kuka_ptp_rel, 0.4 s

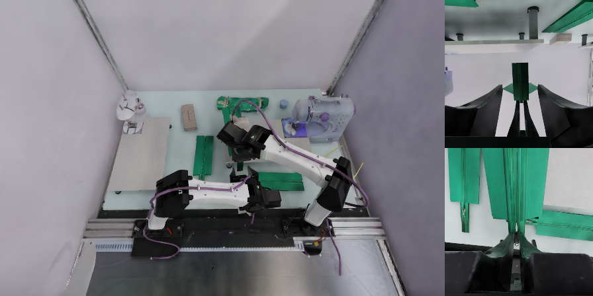R joints 56 95 91 -65 24 45, 234 -32 197, 53 6 -85, 12 -99 1, 8. L joints -84 114 86 -65 -49 90, 191 -39 151, 75 11 -66, -12 99 2, 54. Camera -183 19 958, 51 2 -86, 0 -100 -2

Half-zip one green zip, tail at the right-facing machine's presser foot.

R: GRIP(2.4)
L: PTP_REL {A1 1.61, A2 -0.29, A3 -0.92, A4 2.44, A5 0.09, A6 2.35}
L: GRIP(53.9)
